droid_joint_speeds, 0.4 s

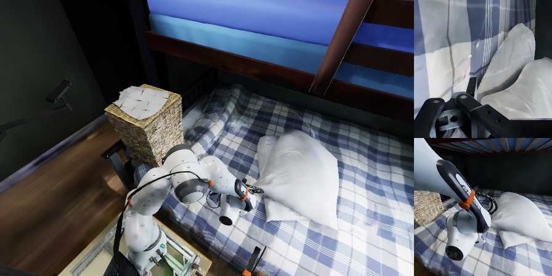R joints -41 27 4 -133 126 128 -71, 554 -253 163, 91 13 -39, 40 -2 92, 80. Camera -107 -417 1258, 58 38 -72, 56 -83 0

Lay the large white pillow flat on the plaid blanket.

[-0.13, 0.22, 0.09, -0.16, 0.73, -0.54, -0.54, 0.11]
